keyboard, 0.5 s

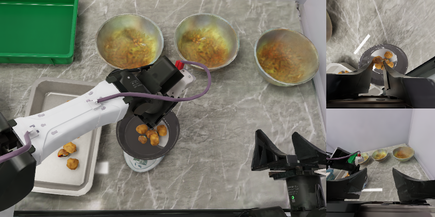R 277 570 177, -4 -4 100, 97 26 5, 82. L 32 762 283, 31 92 25, 69 -4 -72, 29. Camera 848, 7 93 37, 100 -8 0

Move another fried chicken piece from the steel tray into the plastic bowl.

L> f1 x2
